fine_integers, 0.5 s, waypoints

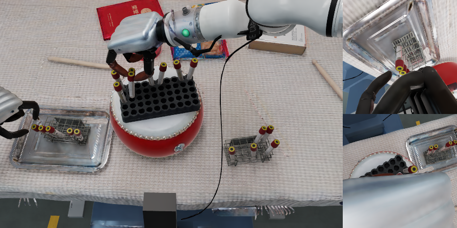R 369 83 237, -37 21 -90, 33 94 8, 14, tips -12 96 117, -29 110 147, -27 73 82, -42 76 72, -57 80 60. L 326 345 99, -1 -49 -87, 85 -47 25, 28, tips 8 97 123, 28 123 146, 27 80 87, 42 86 73, 58 86 61. Camera -12 -17 722, 51 3 -86, 2 -100 -2
36890,8327,23702,-4313,-26868,-2107,1389,-1214,9631,11676,-2949,11036,14676,-2650,7330,8225,-4201,7568,7242,-5735,8045,5994,32581,34543,9867,23437,12965,-3493,2845,817,9743,12271,2790,12319,14612,2653,7985,8712,4173,8564,7346,5762,8586,6077

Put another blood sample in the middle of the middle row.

36434,8069,23668,-6975,-26684,-2995,0,-1216,9628,11684,-2949,11031,14675,-2650,7330,8224,-4201,7568,7242,-5735,8045,5993,32591,34521,9883,23437,12965,-3493,3516,796,9780,12202,2790,12316,14612,2653,7985,8712,4175,8564,7349,5762,8586,6077
